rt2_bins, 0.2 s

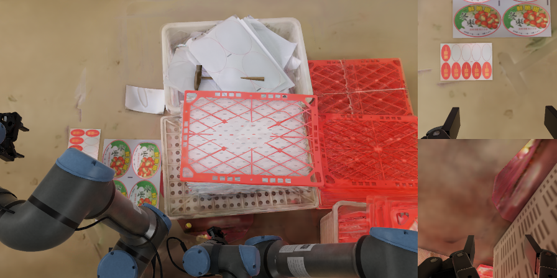R 169 -78 216, 29 -26 -92, 73 68 4, 56. L 306 657 322, 6 -25 -97, -97 -23 0, 87. Camera 49 -41 1588, 32 8 -94, 25 -97 0

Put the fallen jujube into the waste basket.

0 126 149 102 123 134 183 110 128 128 128 128 128 128 1
